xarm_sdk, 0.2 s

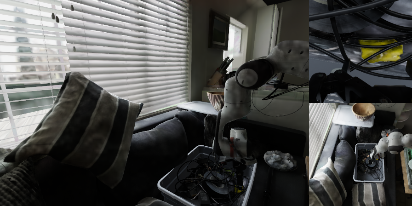R 369 -199 -278, -11 1 -99, 22 -98 -3, 87. Camera 211 690 392, 66 -72 -21, -74 -67 -3
arm.set_servo_cartesian([369.0, -199.4, -277.8, -178.2, 6.4, 12.9])
arm.set_gripper_position(843)

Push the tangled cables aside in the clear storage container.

arm.set_servo_cartesian([370.7, -208.9, -299.5, -180.0, 6.3, 14.1])
arm.set_gripper_position(839)
